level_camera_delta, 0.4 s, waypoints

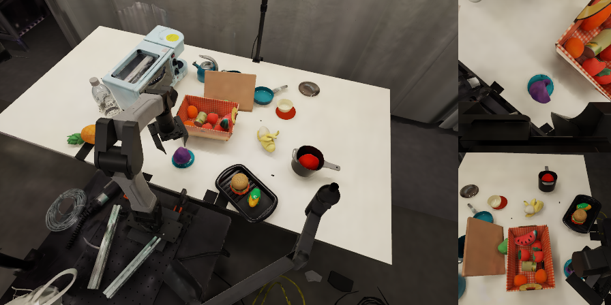R -213 790 525, -6 99 8, 89 2 46, 74. Camera 918, 0 84 54, 100 0 0

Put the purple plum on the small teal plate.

R500498499501500500500
